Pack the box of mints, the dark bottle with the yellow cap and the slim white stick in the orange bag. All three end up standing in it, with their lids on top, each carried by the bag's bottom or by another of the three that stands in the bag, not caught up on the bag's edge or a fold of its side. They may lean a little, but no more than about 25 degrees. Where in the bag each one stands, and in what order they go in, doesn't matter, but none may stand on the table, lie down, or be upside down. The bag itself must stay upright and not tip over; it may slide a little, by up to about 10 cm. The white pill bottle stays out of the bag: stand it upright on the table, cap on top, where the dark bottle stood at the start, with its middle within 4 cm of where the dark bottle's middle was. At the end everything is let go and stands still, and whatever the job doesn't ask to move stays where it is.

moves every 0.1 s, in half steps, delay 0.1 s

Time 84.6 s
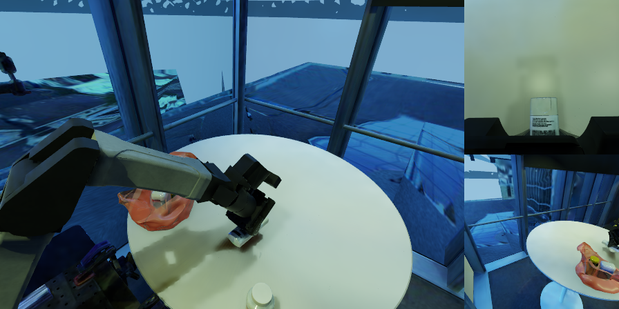C532 R514626355544578545572500430040

R436452464508486489490
R438452465508486489490
R437456463508486489490
R438464465508486489490
R437470463508486489490
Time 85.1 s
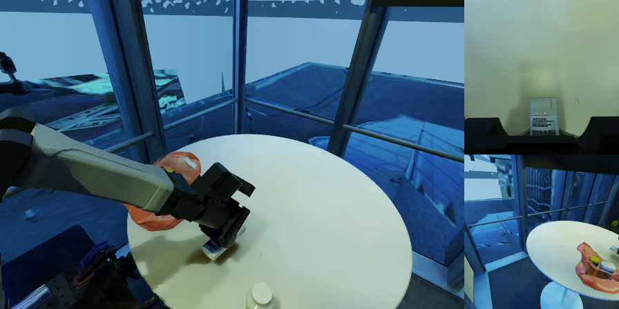C532 R498625346542577548576500435040

R437476463507486492490
R446488467507486492490
R461494473507488492490
R478492484507490492490
R491496491504492495490
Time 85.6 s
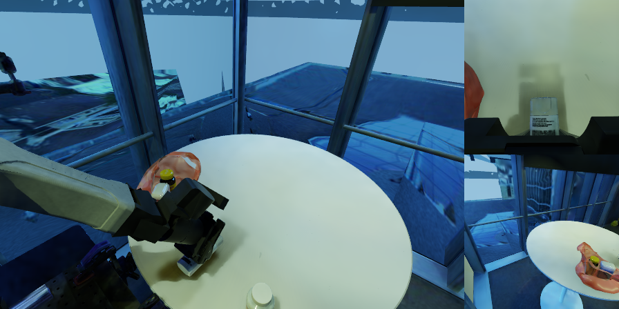C532 R486629339539577550579500439040

R501496497504494495490
R504500500504496495490
R504502498
R500506496502496499490
R498510496
